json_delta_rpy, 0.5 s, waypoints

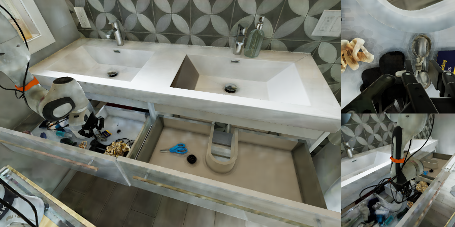R 393 132 -229, -2 -2 -100, 98 -18 -1, 27. Camera 125 -499 450, 60 37 -71, 48 -88 -6

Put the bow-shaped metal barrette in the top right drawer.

{"arm": {"position": {"x": 3.6, "y": -0.2, "z": -13.1}, "rotation": {"roll": 0.6, "pitch": -1.0, "yaw": -0.6}, "grip": 0.31}}
